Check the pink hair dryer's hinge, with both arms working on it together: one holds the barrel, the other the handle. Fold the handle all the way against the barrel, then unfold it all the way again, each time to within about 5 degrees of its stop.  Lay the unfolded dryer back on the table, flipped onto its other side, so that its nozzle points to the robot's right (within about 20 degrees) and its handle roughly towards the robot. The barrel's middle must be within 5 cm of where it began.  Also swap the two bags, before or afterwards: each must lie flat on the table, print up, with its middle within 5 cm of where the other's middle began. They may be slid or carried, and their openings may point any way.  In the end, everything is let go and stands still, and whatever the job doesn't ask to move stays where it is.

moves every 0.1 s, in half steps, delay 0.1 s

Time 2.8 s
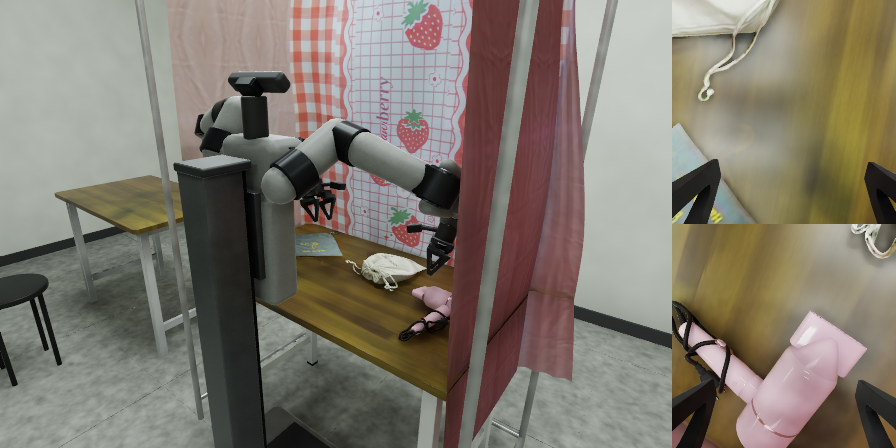C520 R567635515465592485530526592090e548553446 L488618581523590463451477416089e399540582

R521510503497522503500 L521492500493496495500
R521508509497524503500 L523492502492496494500
R521510503495524504500 L523492502492496494500
R514506501497514503500 L515496503496498495500
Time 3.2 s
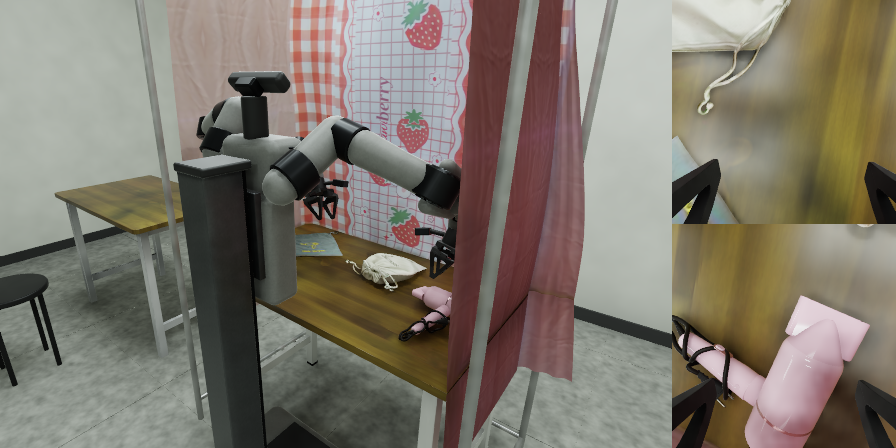C520 R571638515460591488544530585090e549553449 L492617581527587458453474416089e400542582

R511508501497514503500 L516494500496498495500
R511510501497516503500e503496513 L518492500495498494500
R514510498497518503500e502494514 L518494503495498494500
R515506503498516501500 L517494501496498495500
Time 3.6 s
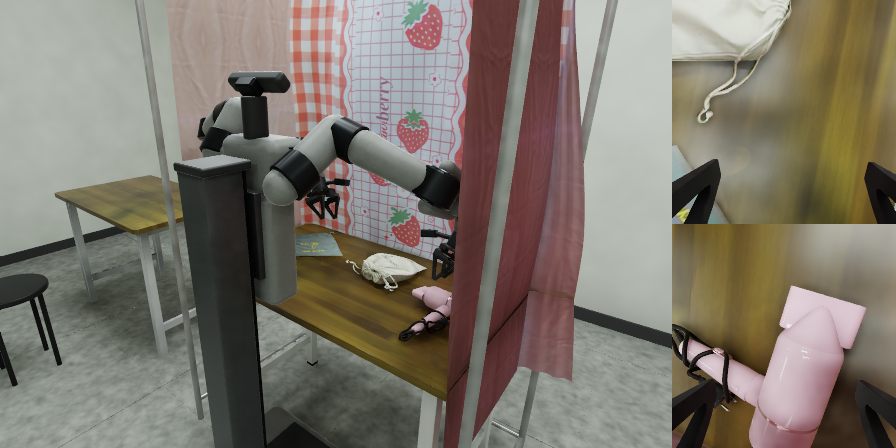C520 R573640514457590489552534578090e549554450 L493617580529585456454472416089e400543583

R514504507498514501500 L517494501496498495500
R511506504498512501500 L515494503496498495500
R511504504498512501500 L514496504
R510504502498512501500 L513494502496498495500
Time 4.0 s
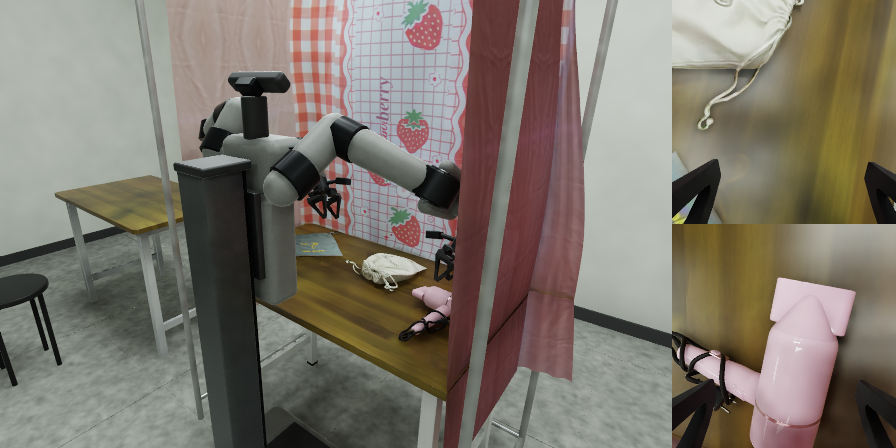C520 R576641514455589492558536573090e549554452 L495616580531583454455470416089e401544583

R507506502498510501500 L514492501496498495500
R506506500498510501500e500494513 L513496502
R508506501498510501500e502492514 L513496502499498496500
R513504502498510501500 L513494502496498495500
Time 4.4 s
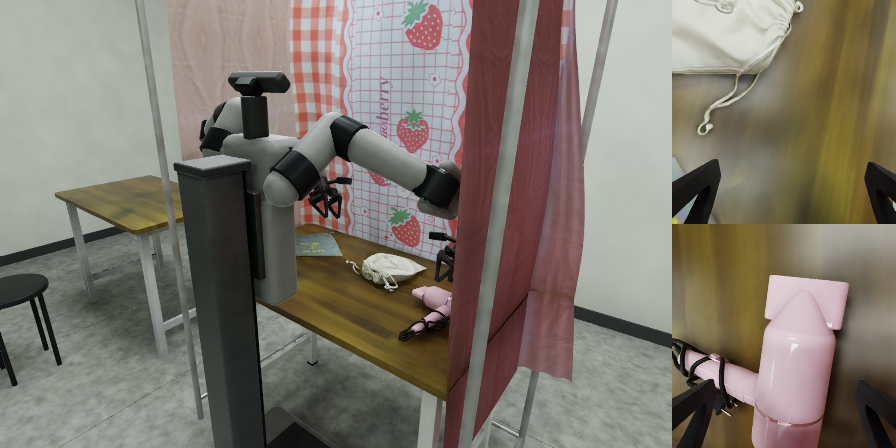C520 R577642514453588493563538568090e550554453 L496616580532582452455468416089e401544583

R511502507500510500500 L512494505
R504504505500506500500 L511496504
R505504503500506500500 L513494500499500496500
R508504504498508501500 L511494501496498495500
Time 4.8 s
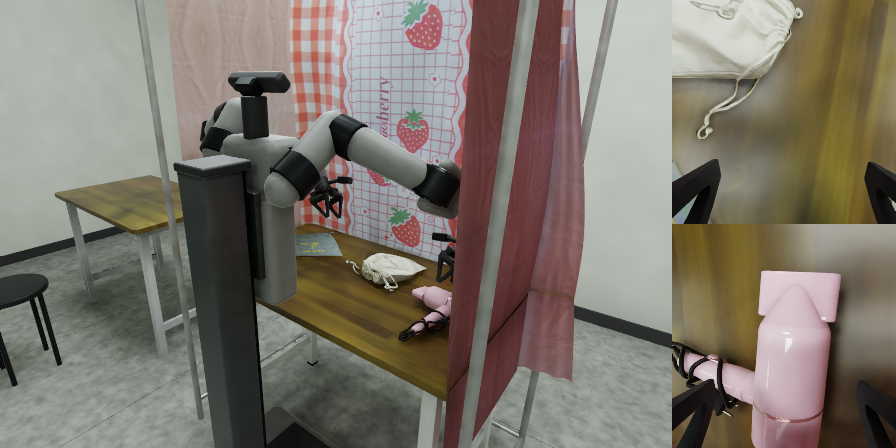C520 R578642514453588494565539565090e550554455 L497616580534580451456468416089e402545583

R510506502498510501500 L513494502
R508506501498510501500e500496513 L512496505
R506506500500508503500e500492513 L513494502499500496500
R505500503 L508494504
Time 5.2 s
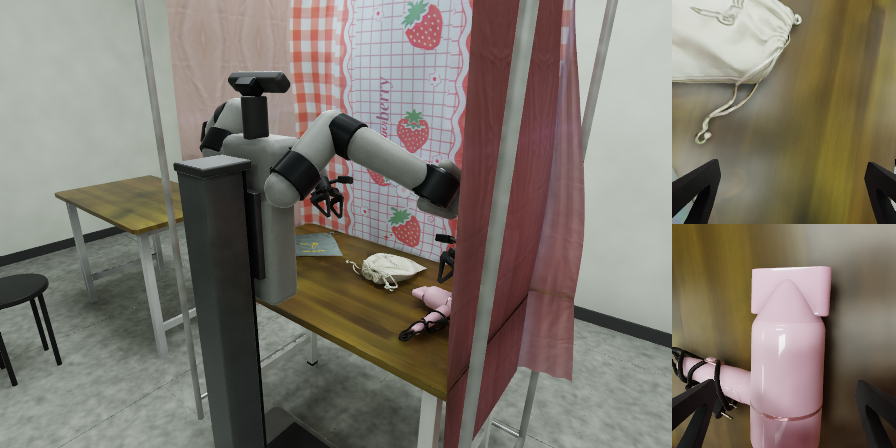C520 R579643513451587496569541560090e550554456 L498615580535579450456467417089e402545583

R502498509 L507496505
R498502504 L505496506
R497504503 L507496505
R497504503 L504496502
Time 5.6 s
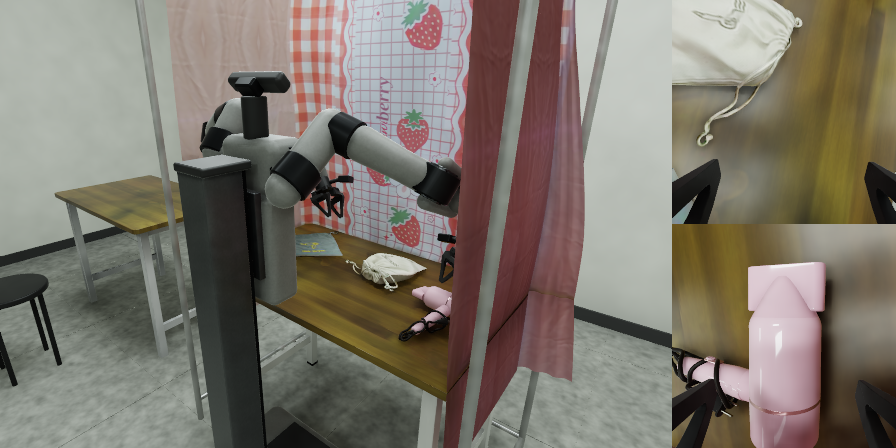C520 R580643514451587497570541559090e550554457 L499615580536579450456467417089e402546583

R497502503 L504498502
hold
hold
hold
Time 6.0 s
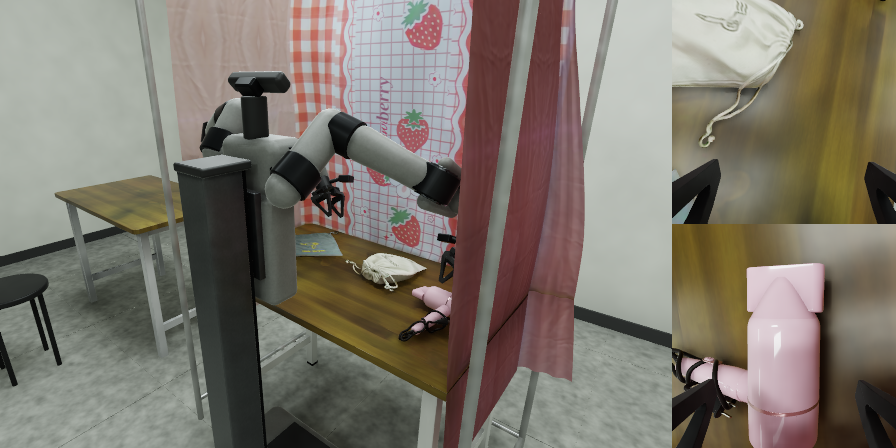C520 R580643514452587497570541559090e550554457 L499615580536579450456467417089e402546584

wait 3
R494512500
R489522499
R486522496
R488522495
R492522496
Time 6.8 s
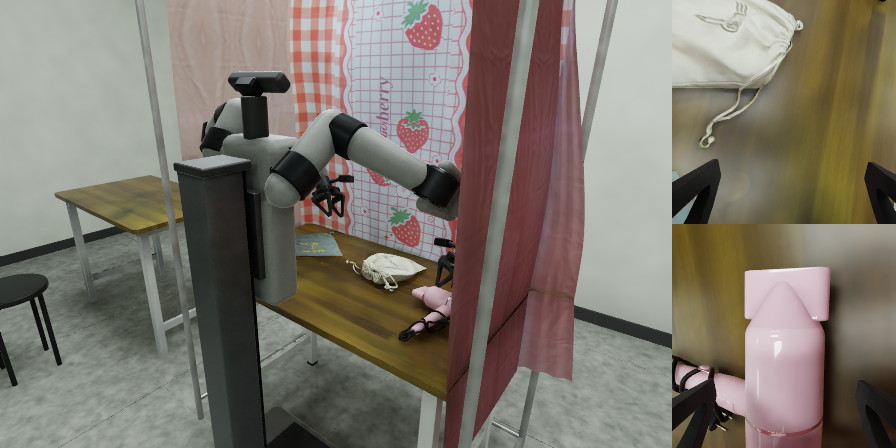C520 R578647514451587497570541559090e550555457 L499615580536579450456467417089e402546584

R488526495
R486526496
R486526496
R487524498
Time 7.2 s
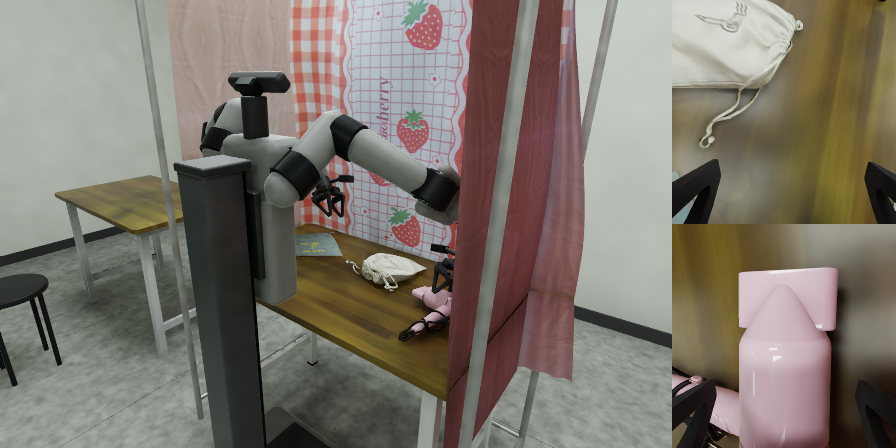C520 R575652513451587498570541559090e550557457 L499615580536579450456467417089e402546584

R486526496
R488526495
R492518496
R496512498
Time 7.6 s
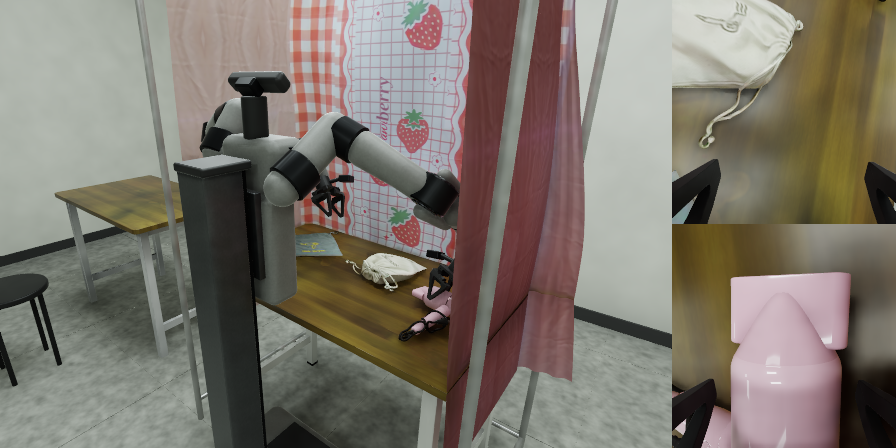C520 R572657513451587498569541559090e549559457 L499615580536579450456467417089e402546584

R499510498
R500508497499500498460
R500504494499500498460
R505500496499502498460
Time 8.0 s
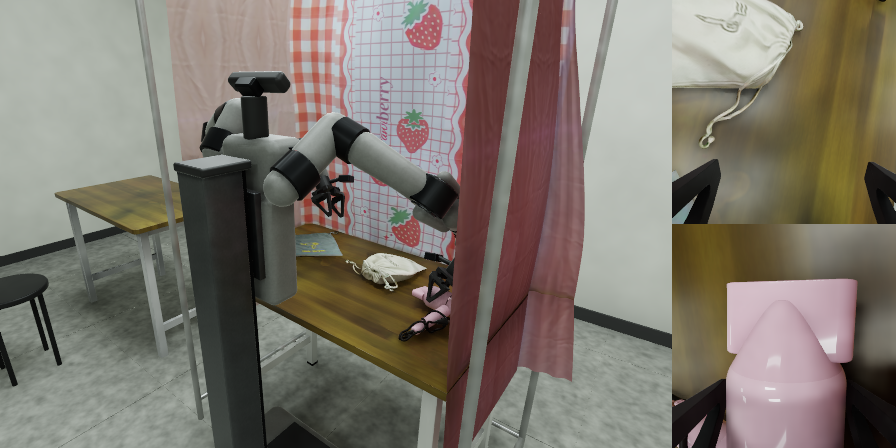C520 R571658513451587498569541560070e549560457 L499615580536579450456467417089e402546584

R505500496499502498460
R505500496499500498460
R505500496499500498460
R503488497 L504498499497498500487
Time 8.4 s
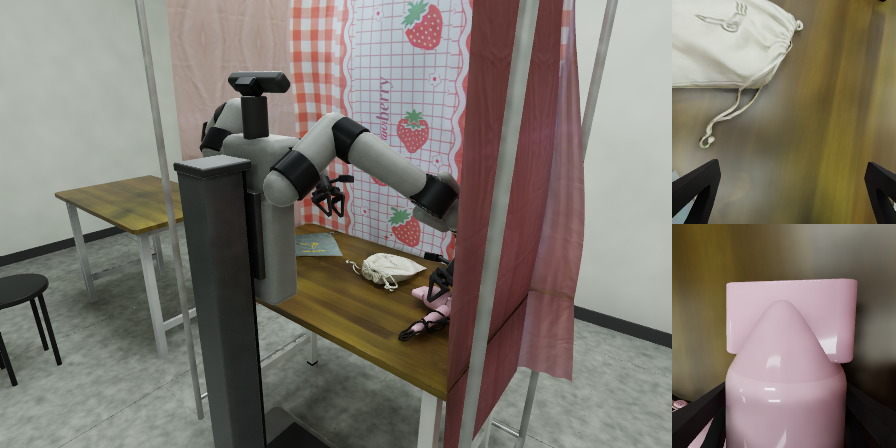C520 R571658513451587498569541560066e549560457 L499615580536579450456467417089e402546584

R503476497 L507498499496498498487
R506476498 L506498498496498498494
R513468502 L505500496
R508464504 L505500496496498498500
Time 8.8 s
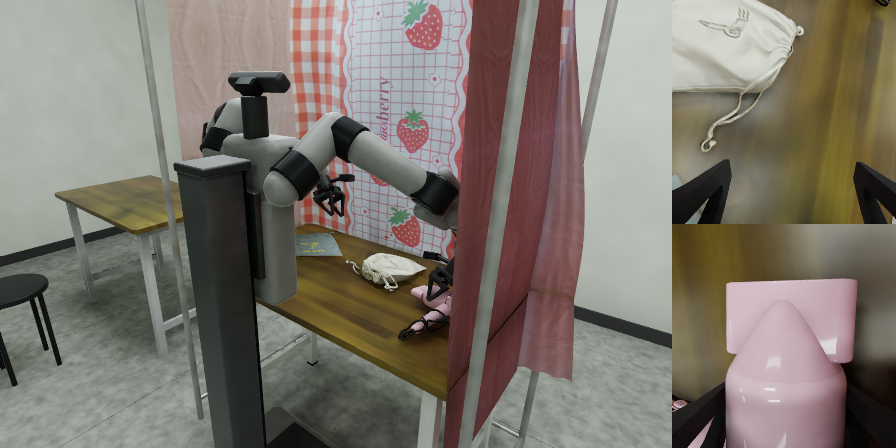C520 R571656513451587497569541560066e549558456 L501614581537577449456466417075e402546584

R505460503 L506498498495498497500
R504460499 L506500498494496500500
R505460496 L507500499494496500500
R505460496 L507500496
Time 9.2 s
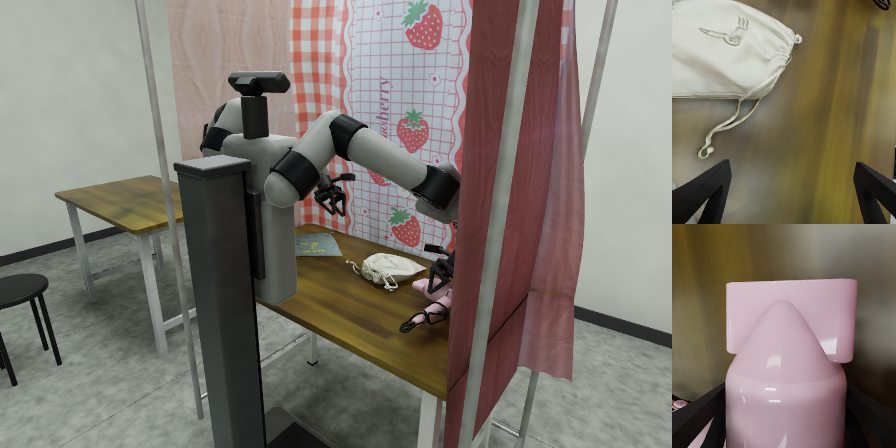C520 R571651513452588498569540560066e549555455 L502613580539575447457464417075e403547584

R503460500498502501490 L504500499496498498500
R504460502500504503490 L506500498493498498500
R504460502501506502490 L507500499495496497500
R503460500e499468496 L509498495495498497500
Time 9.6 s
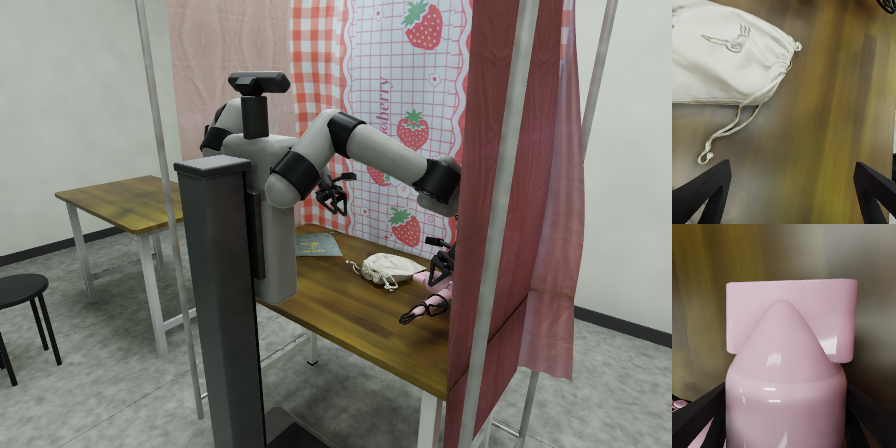C520 R571645513451587499570540559066e549551453 L503613580541573446457463418075e403548584

R504462502501504502490e497468497 L507498496496498498500
R507462512505516503490 L514496498492496496500
R509464516510528505490 L519496497489494496500
R506472516512534508490 L520496496488494495500
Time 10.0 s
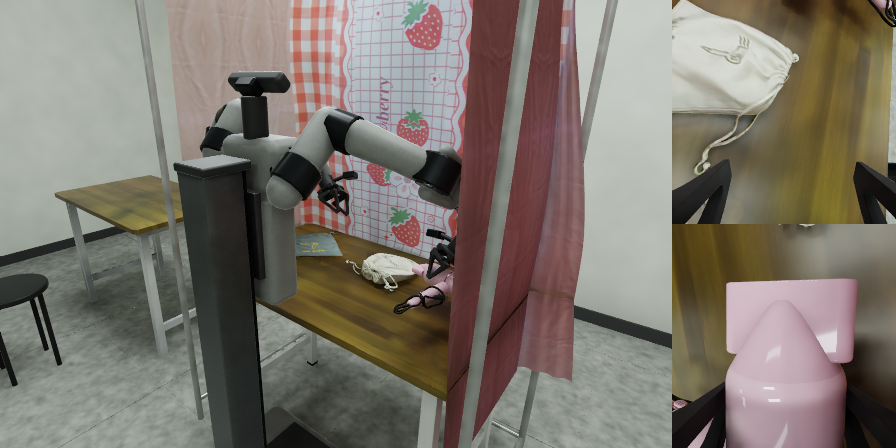C520 R570639514448586504573541554066e549547452 L506612580544570443458460418075e404549584

R502474521515536508490 L520496493489494493500
R501478520512536508490 L520496499489494493500
R500478518512536508490 L520496499488494495500
R502476521513536510490 L521496498488494495500
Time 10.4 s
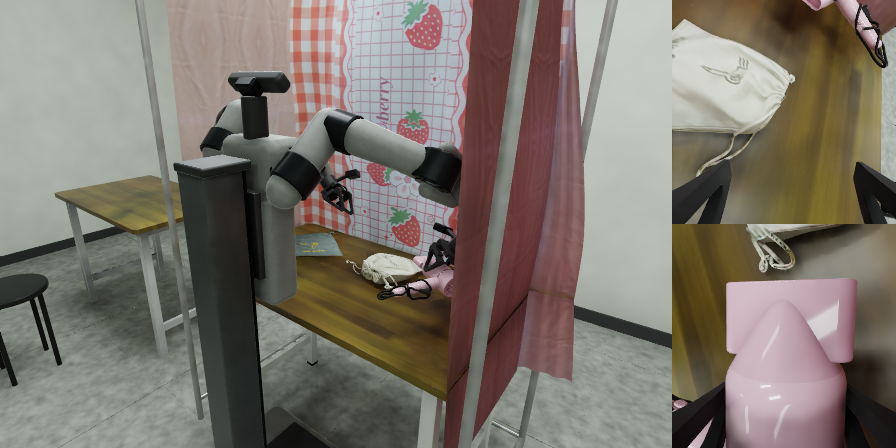C520 R569636518447581525582542538066e548544448 L510611580549563440460456420075e406552585

R504474520513534510490 L520494493489496493500
R504476520515534508490 L520494493489494493500
R501476520515534508490 L520494499489494493500
R501478520513534510490 L521496500489494493500
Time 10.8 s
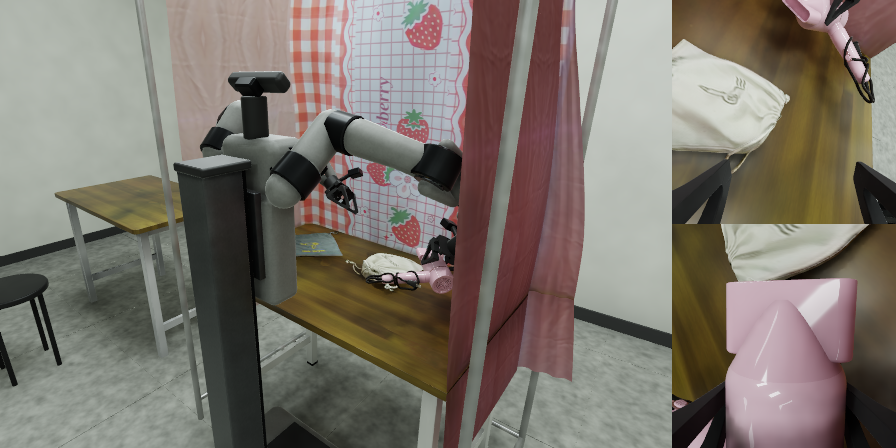C520 R569633523451574546587545520066e547542445 L514609579554556437460451422075e407555585

R500478521513534510490 L521496498488494495500
R497478521513534510490 L520496493488494495500
R497476521515534508490 L520496496489494493500
R500476521516534510490 L520496499489494493500
